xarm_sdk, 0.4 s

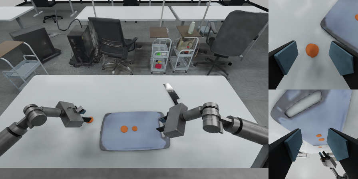R 403 -142 99, 21 49 -85, -93 38 -1, 49. L 481 292 66, 40 -47 -79, -77 -64 0, 61. Base. Camera 71 0 728, 69 0 -73, 0 -100 0
right.set_servo_cartesian([402.6, -142.3, 98.5, -179.5, 32.2, -111.8])
right.set_gripper_position(504)
left.set_servo_cartesian([480.6, 291.6, 66.1, -179.7, -37.9, -50.1])
left.set_gripper_position(637)
base.move(0.0, 0.0, 0.0)

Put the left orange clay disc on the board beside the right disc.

right.set_servo_cartesian([401.1, -143.1, 97.9, -179.7, 32.1, -111.8])
right.set_gripper_position(500)
left.set_servo_cartesian([480.5, 291.6, 66.2, -179.8, -37.9, -50.1])
left.set_gripper_position(643)
base.move(-0.3, -0.1, 0.0)
